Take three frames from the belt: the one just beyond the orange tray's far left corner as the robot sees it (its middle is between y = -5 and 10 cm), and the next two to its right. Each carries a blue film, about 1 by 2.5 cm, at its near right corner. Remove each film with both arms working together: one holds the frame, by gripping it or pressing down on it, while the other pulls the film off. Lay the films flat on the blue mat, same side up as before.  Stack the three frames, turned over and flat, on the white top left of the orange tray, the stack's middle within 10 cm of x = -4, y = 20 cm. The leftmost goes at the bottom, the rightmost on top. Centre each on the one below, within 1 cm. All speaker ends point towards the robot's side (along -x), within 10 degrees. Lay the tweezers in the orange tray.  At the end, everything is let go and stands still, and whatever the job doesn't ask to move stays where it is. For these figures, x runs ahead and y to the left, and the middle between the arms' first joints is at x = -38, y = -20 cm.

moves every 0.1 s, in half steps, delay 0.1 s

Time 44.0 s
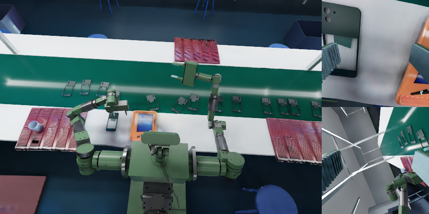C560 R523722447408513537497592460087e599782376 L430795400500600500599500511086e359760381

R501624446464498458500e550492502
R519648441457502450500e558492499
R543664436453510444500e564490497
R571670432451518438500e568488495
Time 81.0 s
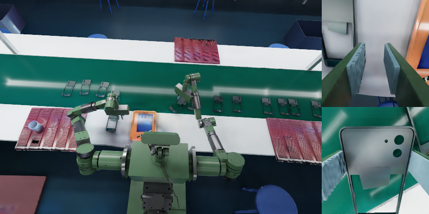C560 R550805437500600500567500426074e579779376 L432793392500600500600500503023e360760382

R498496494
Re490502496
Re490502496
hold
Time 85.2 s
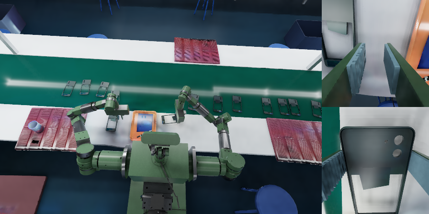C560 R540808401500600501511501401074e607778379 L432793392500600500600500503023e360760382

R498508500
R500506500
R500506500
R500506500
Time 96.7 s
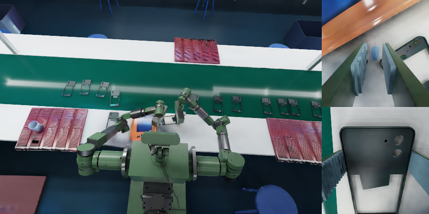C560 R540813400500600501512501401074e606783376 L504808389500600500550501587018e436781383

L500504498
L500506500
L500506500
L500504500
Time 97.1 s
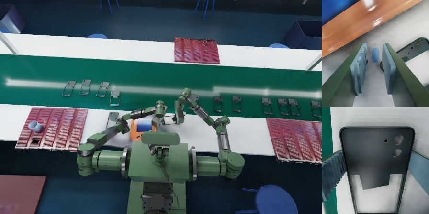C560 R540813400500600501512501401074e606783376 L504809389500600499550501586018e437783381

L500504500
L500506500
L500506500500502500500
L502504500
L500504500
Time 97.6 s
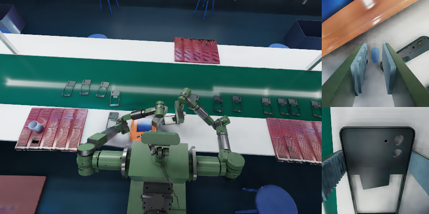C560 R540813400500600501512501401074e606783376 L505810389500600499551501586018e436783381

L500506500
L500506500e506510492
L500504500e506510490
L500506498
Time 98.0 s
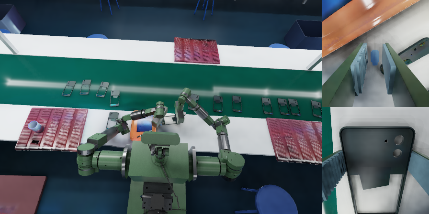C560 R540813400500600501512501401074e606783376 L504811389500600500551501586018e436784380

L500506498500502500500
L500506500
hold
L500504500
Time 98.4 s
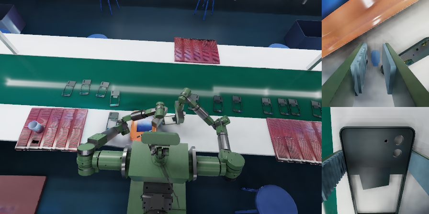C560 R540813400500600501512501401074e606783376 L504812389500600499552501586018e436785380

L500504500
L500504500
hold
L500504500
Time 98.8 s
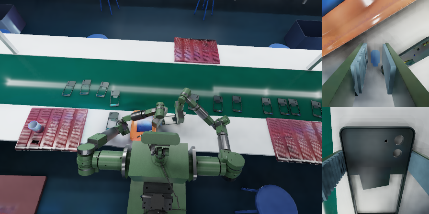C560 R540813400500600501512501401074e606783376 L505812389500600499552501586018e436785380

hold
L500504500
Le506508492
L500504500e506508492
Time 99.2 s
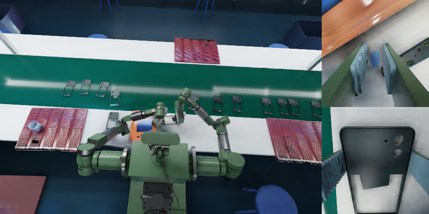C560 R540813400500600501512501401074e606783376 L505813389500600500552500585018e436786379

L500500500
L500500500
hold
L500500500
hold
L500500500500500500489
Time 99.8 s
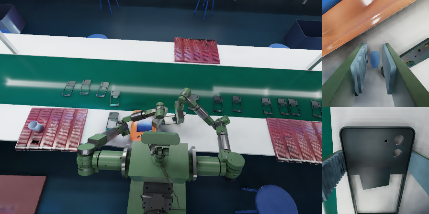C560 R540813400500600501512501401074e606783376 L505813389500600500552500586018e437787379

L500500500500500500489
L500496500
L500492500
L500470500
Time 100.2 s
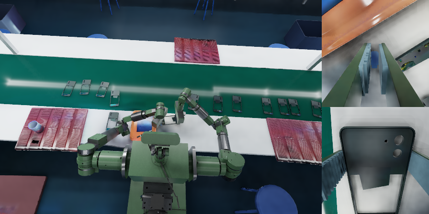C560 R540813400500600501512501401074e606783376 L504813389500600499552501586010e437786379

L500450500
L487452511500516500500
L471462521500532500500
L463468526500536500500e446446549
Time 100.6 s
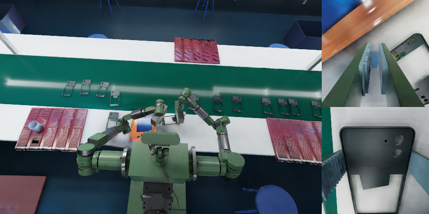C560 R540813400500600501512501401074e606783376 L502804391500600499562501579010e436781383

L463468526500536500500e440440551
L477480519502520500500
L494494506
hold
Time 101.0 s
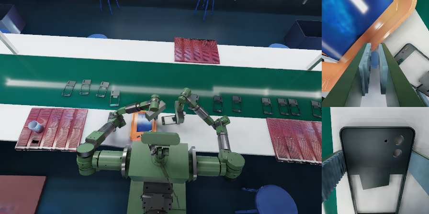C560 R540813400500600501512501401074e606783376 L497800394500600500574501568010e429774389

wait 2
L498500502500504500500e498498502
L492504506500512500500e490498502
L485508511500522500500e478498505
L477512517500530500500e468496508
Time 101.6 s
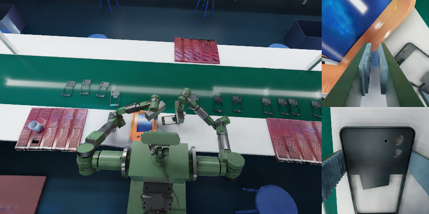C560 R540813400500600501512501401074e606783376 L496801395500600499579501561010e426774389

L473514521500536500500e462494510
L469516524500540500500e458494510
L467516524500542500500e456492508
L465516522500540502500e456492508
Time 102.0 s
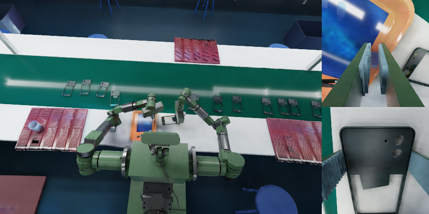C560 R540813400500600501512501401074e606783376 L490804400500600499594500535010e419773391

L467514522500538502500e460492506
L473512517500532500500e464494504
L479508513500524500500e470494503
L486504509500516500500e482496503
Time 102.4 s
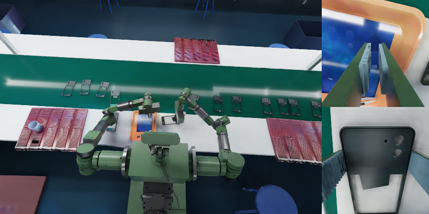C560 R540813400500600501512501401074e606783376 L484807403499600499599501512010e412772392

L494502504e492498500
hold
hold
hold
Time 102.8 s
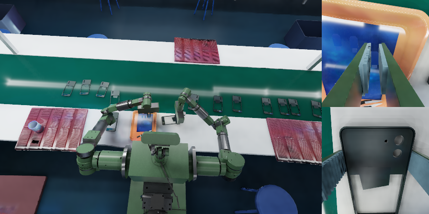C560 R540813400500600501512501401074e606783376 L483807404500600499600501509010e410772392

hold
L498508500
L494516502
L494516502e503530484
L496510500e509532484
L500512498
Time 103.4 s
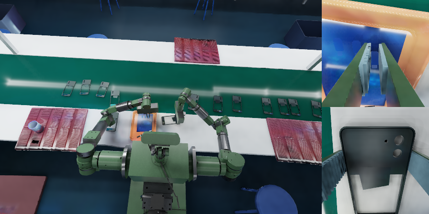C560 R540813400500600501512501401074e606783376 L482810404499600499600501509010e410774391

L500514500
L500510500
L500508500e507520490
L500508500e509522488
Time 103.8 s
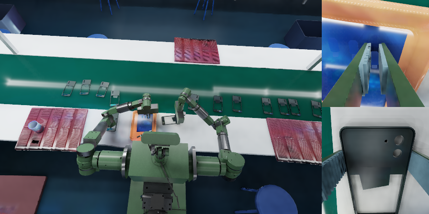C560 R540813400500600501512501401074e606783376 L482812404499600500600501509010e411777389

L502506498500500500510
L500502498500500500510
L500500500500500500505
hold
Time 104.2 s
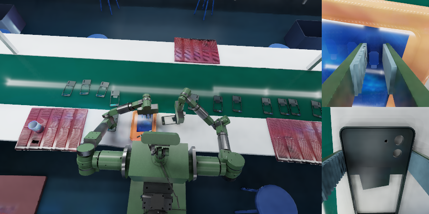C560 R540813400500600501512501401074e606783376 L482812404500600500600500509019e412779388

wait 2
L500478500
L500456500
L502468500
L500490500
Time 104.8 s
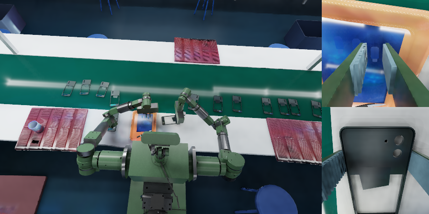C560 R540813400500600501512501401074e606782376 L482807404500600500600500509019e413777389

hold
hold
R500478500 L502478502
R498456502 L504458504500500498500
R493438516506496510490 L507440516495500482540
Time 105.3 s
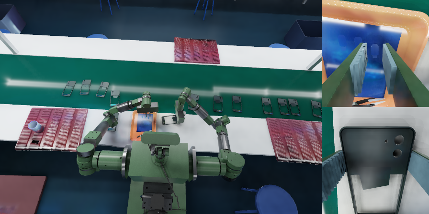C560 R540809400500600501512501401074e607781377 L482803404500600499600500509019e412774390

R489430527515492517490 L507434522488502469540e457468516
R488428535521490523490 L507432528488502465540e447466515
R484430539523488525490 L507432530490502466531
R486432539523488525490 L509434530488502467516
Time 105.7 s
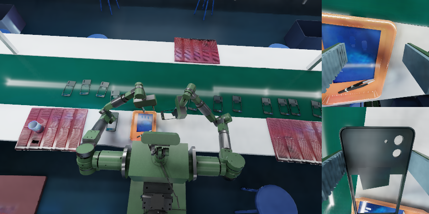C560 R537794407485598513518516403074e609776379 L485789409524597491597477508082e407769393

R486432539525488525490 L511434527488502467500
R486432541525488527490e512506493 L513434527488500465500e478488503
R486430541523488527490e504514492 L513432527488500465500e484490503
R486432539521488525490 L513432529488502467500
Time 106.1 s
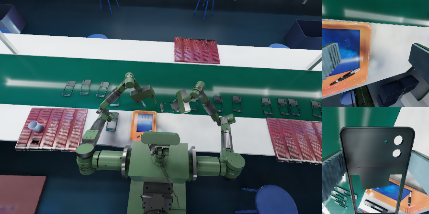C560 R534779415464589528522537410074e613776379 L487775415547586482588454510085e403768393

R486432539523488525490 L517432527488502467500
R486432537523488525490e493520488 L519432527488502465500
R486432537523488525490e481528487 L521432527488502465500
R482434537521488527490 L523432527488502467500
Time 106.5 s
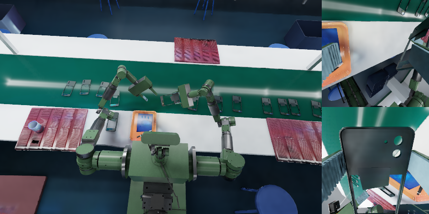C560 R531765424446575538522556420074e613778377 L491761421567570475574434514085e404767393

R484432539521488527490 L525430527488502467500
R486432537523488527490 L527430527488502465500e536498502
R486432537523488527490e473522489 L529432525488504465500e540498502
R486432537521488525490e462522492 L533432524488504465500
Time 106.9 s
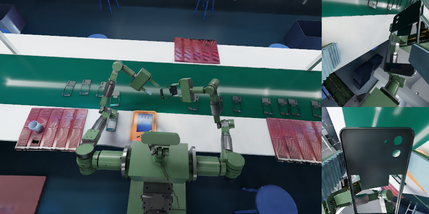C560 R528750432429556544516573433074e611781375 L496746427582548468555419519085e409765394

R482432537521488525490 L533428526488502465500
R484430537523488527490 L533430524488502467500
R486432537523488527490 L535430524488502467500
R486432537521488527490 L537430526488502465500
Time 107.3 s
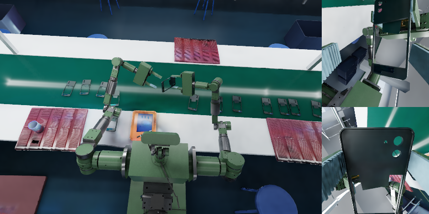C560 R524736440417533544507585449074e605784374 L504732432590523464533409526085e417763395

R486432537521488525490e458504502 L537430526488502465500
R484430535523488525490e452500504 L537430526488504467500
R484430535523486527490 L537428524488504467500
R491460520511492515490 L523456513493502480500
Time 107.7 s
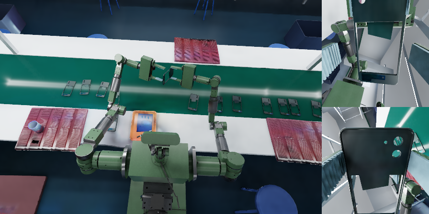C560 R521722448409510539495593464074e599784375 L511717438592496461510406534085e424759395

R496488504 L506488502498500494500
hold
hold
hold
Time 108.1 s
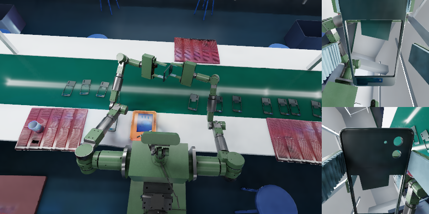C560 R521720449408507539493593465074e598783375 L513715438592493461508406534085e427758395

hold
L508500500
L516502499
L516502499
L512502497
L512500495
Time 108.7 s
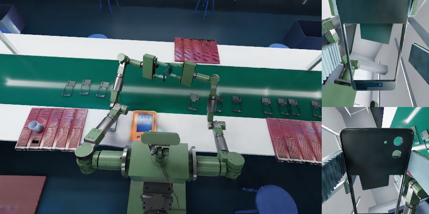C560 R521720449408507539493593465074e597783375 L515715438592493461507406535085e428758395

Re484504497 L512498495
Re482504497 L512500495
L506500498e490502502
L504500498e488500503
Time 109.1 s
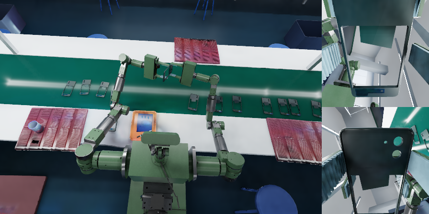C560 R520719448408507539492593465074e596783375 L518715437592493460508406535085e429758395

L504500498
L504500500500500500472
L502500500500500500472
L500500500500500500485
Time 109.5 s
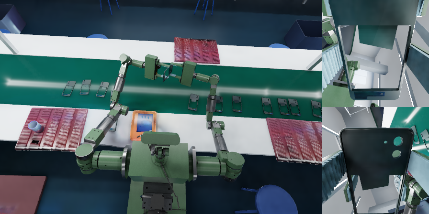C560 R521720449408508539493593465074e595783375 L518715437592493461507406535074e428758395

L500500500500500500485
L500500500500500500485
R500500500500500500514
R500500500500500500513
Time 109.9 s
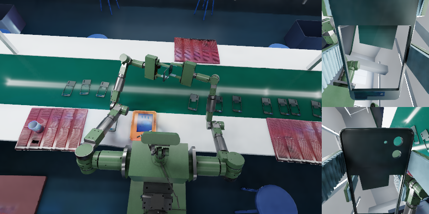C560 R521720449408507539493593465080e595783375 L518715437592493461507406535074e428758395

R500500500500500500507
hold
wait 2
R512490495 L488490505
R524478491 L477482511
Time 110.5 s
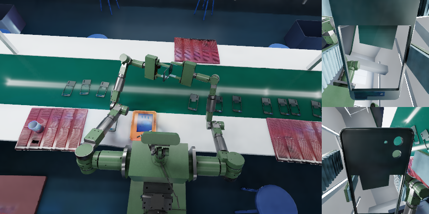C560 R521719448408508539493593465087e595783375 L517715437592493461508406535074e428757395

R518484493 L484486507
R506496498e494500498 L496496502
Re490502498
hold
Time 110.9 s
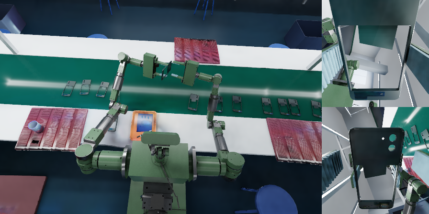C560 R524717447408507539492593465087e596782376 L515713438592493461507406535074e427756396

hold
hold
L494504500500500502490e494504500
L482520499504498508490e482510501
L464544498511494517490e464520500
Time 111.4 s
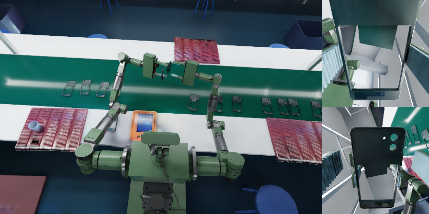C560 R524717447408507539492593465087e596782376 L514714438592495461509406533074e424757396

L446568497517494525490e446528499
L430590493520492533490e430532497
L413610488522492541490e416536492
L401628483524492549490e405538487
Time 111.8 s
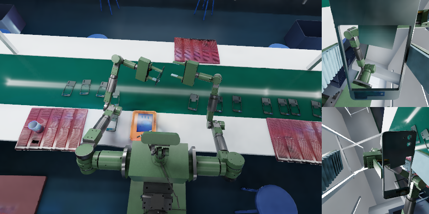C560 R524717447408507539492593465087e596782376 L500732436592523467530407520074e411763394

L389638475525492553490e397538479
L376644466523492557490e388538471
L364648457523492561490e384534464
L355646447521494563490e384528458
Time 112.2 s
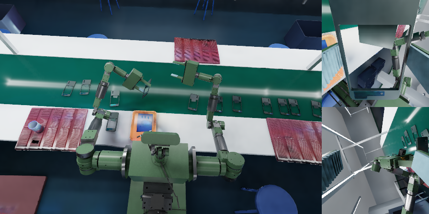C560 R524717447408507539492593465087e596782376 L478758430578558478561421509074e392769390

L351636437519496563490e387520451
L350622429517498561490e391514447
L352608423515500557490e397508445
L358590421513502553490e405502445
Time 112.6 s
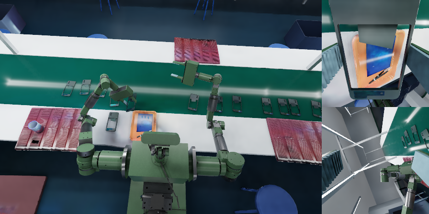C560 R524717447408507539492593465087e596782376 L448785416544589490589455501074e369773381

L370570422512504549490e415494448
L384552426510504542490e428490451
L403538433508504534490e438490455
L421526444505504528490e452490464
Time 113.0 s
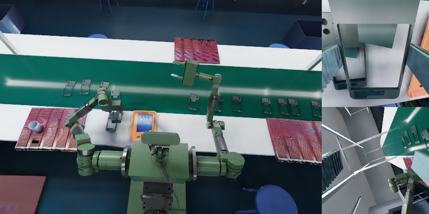C560 R524717447408507539492593465087e596782376 L420799398510600498599490495074e352772370

L444516459503502520490e467492474
L467508476502502510490e479494483
L488504491e492498492
hold
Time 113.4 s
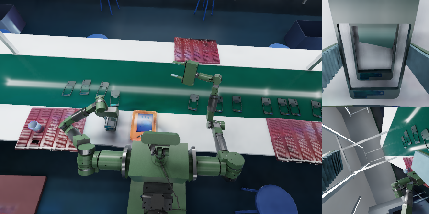C560 R524717447408507539492593465087e596782376 L412802393500600500600500494074e346771365

hold
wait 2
L500512498
L502524498
L504528498e482482491
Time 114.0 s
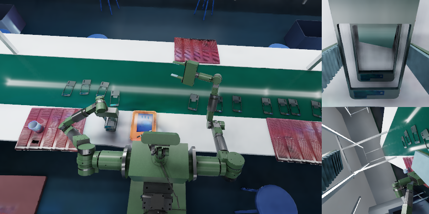C560 R524717447408507539492593465087e596782376 L412804392500600500600500494074e345771364

L502516498e476468497
L496512500
L498518500
L500516500
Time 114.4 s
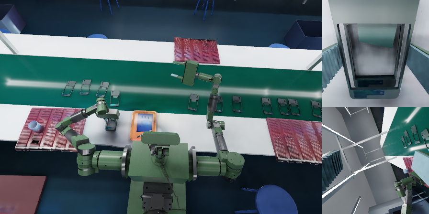C560 R524717447408507539492593465087e596782376 L412808392500600500600500494074e342768363

L500510500e492486500
L500504500500498500514e492484502
L498500502500498500513
L500500500500500500507
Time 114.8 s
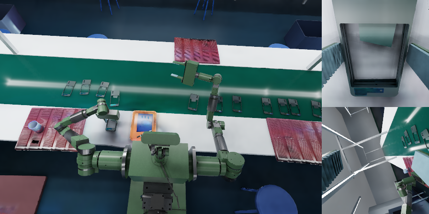C560 R524717447408507539492593465087e596782376 L412809392500600500600500494082e341768362

hold
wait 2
L500480500
L500460500
L500432502
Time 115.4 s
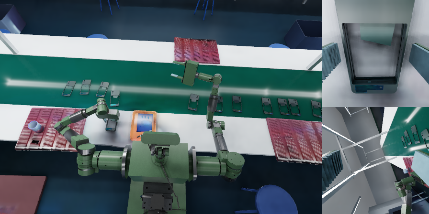C560 R524717447408507539492593465087e596782376 L411806392500600499600500494086e341764364

L500412502e498428534
L502412502e496418532
L500422502
L500456502
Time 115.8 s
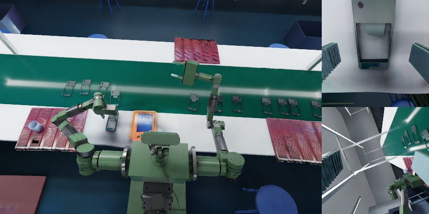C560 R524717447408507539492593465087e596782376 L412789392500600499600500494086e341754369

L500486502
hold
hold
L512502501500500500460
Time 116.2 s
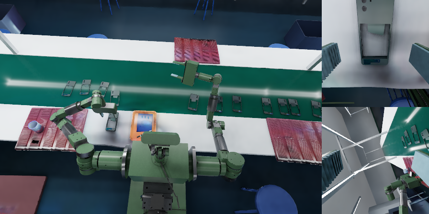C560 R524717447408507539492593465087e596782376 L412786392500600500600500494086e342751371

L522504503500500500460
L528504505500500500460
L528504505500500500470e521494521
L524502503500500500482e517492517
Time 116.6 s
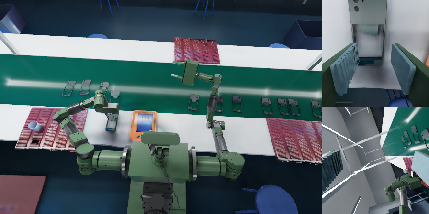C560 R524717447408507539492593465087e596782376 L417788393500600499600500494029e345752374

L524502503500500500493
L528504505
L528504505
L528504505
